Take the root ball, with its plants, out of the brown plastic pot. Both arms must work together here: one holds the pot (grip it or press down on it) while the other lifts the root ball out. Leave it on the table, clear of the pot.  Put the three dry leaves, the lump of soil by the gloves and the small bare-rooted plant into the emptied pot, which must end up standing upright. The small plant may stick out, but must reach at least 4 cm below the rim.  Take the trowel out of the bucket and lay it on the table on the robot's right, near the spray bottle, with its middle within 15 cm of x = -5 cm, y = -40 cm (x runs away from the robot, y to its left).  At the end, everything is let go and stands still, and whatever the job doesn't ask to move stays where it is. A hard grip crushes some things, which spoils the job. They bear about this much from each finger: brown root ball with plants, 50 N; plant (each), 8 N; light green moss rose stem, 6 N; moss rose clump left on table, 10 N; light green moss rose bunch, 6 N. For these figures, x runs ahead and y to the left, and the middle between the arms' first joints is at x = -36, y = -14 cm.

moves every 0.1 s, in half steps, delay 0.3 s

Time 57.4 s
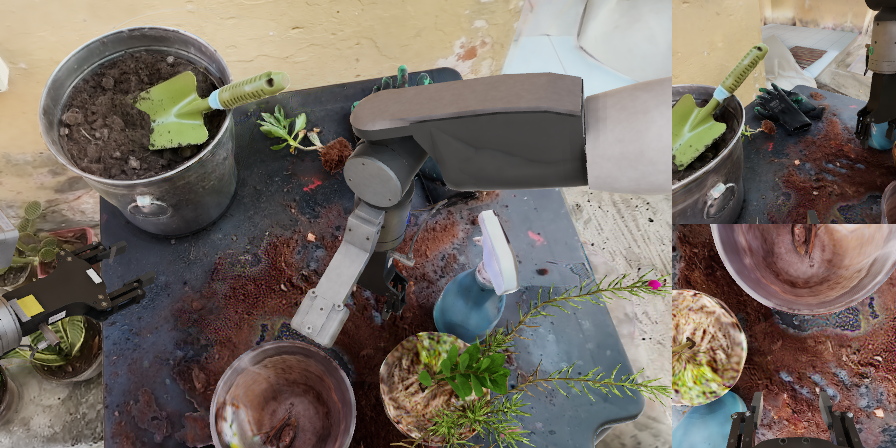C563 R513690320496599485420507560054e585592311 L442668319563547562570500428048e404626197

R584530602499546492500
R586528600501544492500
R591526595503538492500
R595526594503536494500
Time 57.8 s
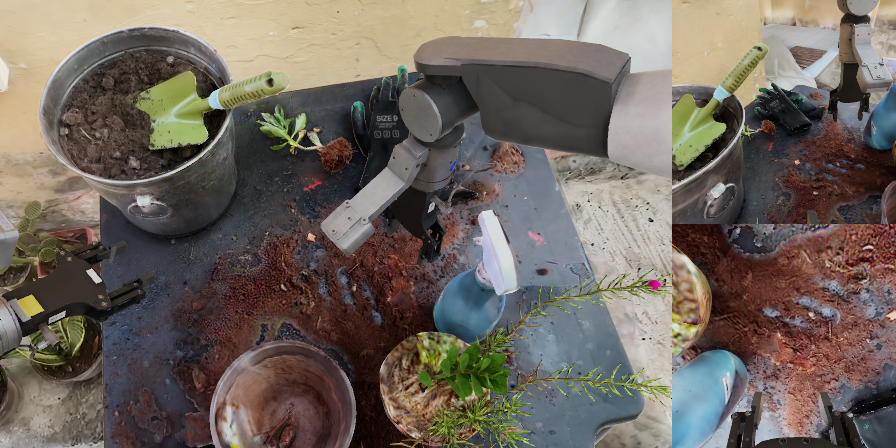C563 R526695339497599486442510581054e589595310 L442668319563547562570500428048e404626197

R596526590505534495500
R600526589505532495500
R599528584507532495500
R599530584509534495500
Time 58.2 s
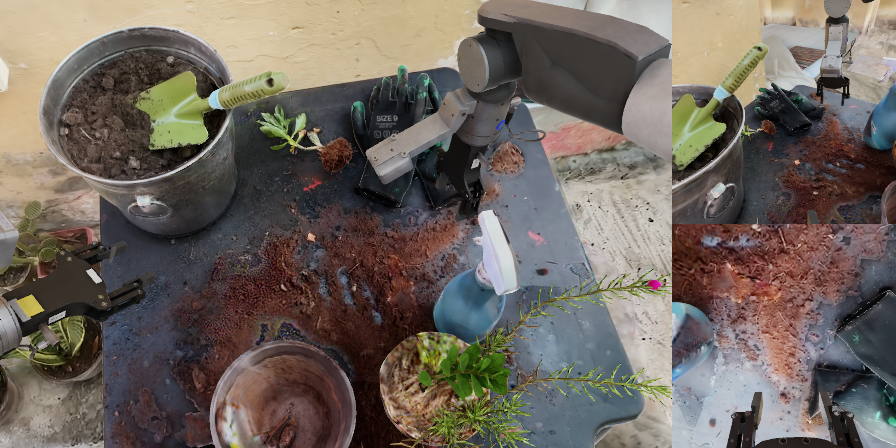C563 R546700361498599490469509595054e591600310 L442668319563547562570500428048e404626197

R581536569509534495500
R568540555511534496500
R534540528509524497500
R512536510504514499500
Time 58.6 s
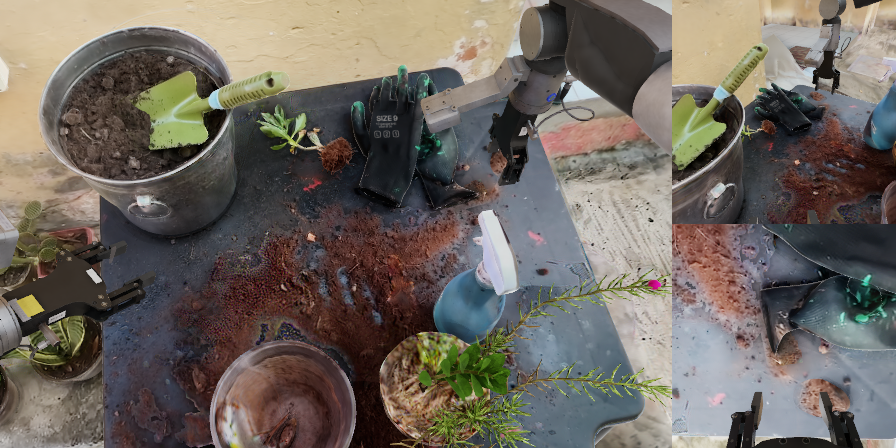C563 R564705376499600495490505599054e589606310 L442668319563547562570500428048e404626197

R496522501
R496508499
R496500501
R496500501
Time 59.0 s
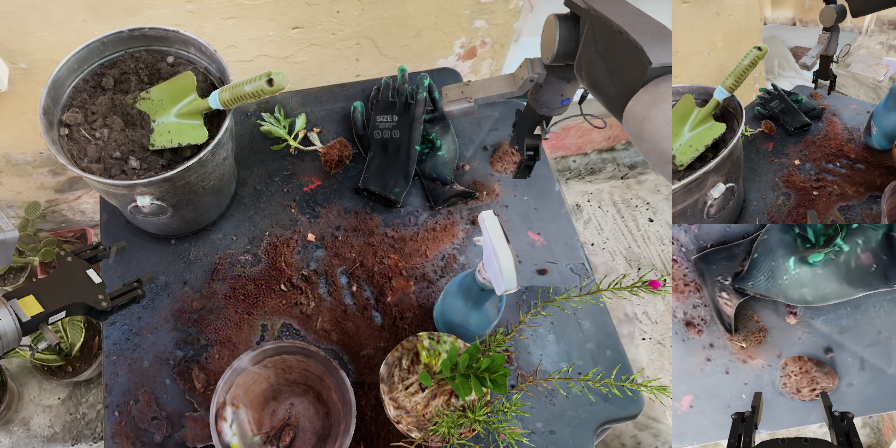C563 R571711381500600500505500600054e585613309 L442668319563547562570500428048e404626197

R496500501
R496498501
hold
hold
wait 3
